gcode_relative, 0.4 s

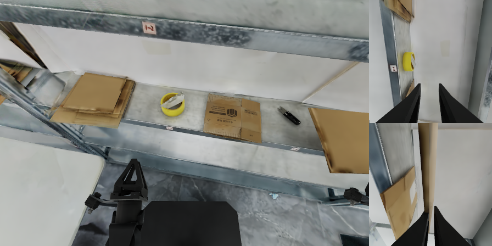R 329 -532 88, 97 -26 -1, 1 0 100, 6. L 338 160 124, 100 3 -1, 1 0 100, 25. Base. Camera 217 23 565, 49 1 -87, 0 -100 0

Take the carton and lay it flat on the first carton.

T1 G91 G1 X-13.3 Y-46.3 Z-10.7 A-0.2 B0.3 C-3.2 S0.0
T2 G91 G1 X-1.1 Y2.7 Z0.4 A0.1 B0.0 C0.1 S25.9
